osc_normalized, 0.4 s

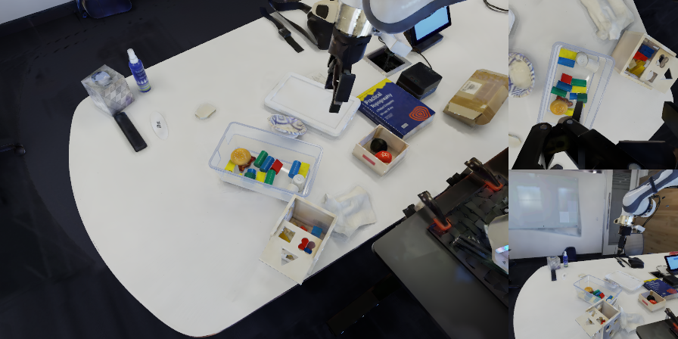R 477 251 415, -11 19 -98, -79 58 20, 88. Camera 122 690 968, 45 -28 -85, -55 -84 -1

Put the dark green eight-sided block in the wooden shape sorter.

[0.334, 0.335, -0.504, -0.014, -0.201, 0.739, -1.00]
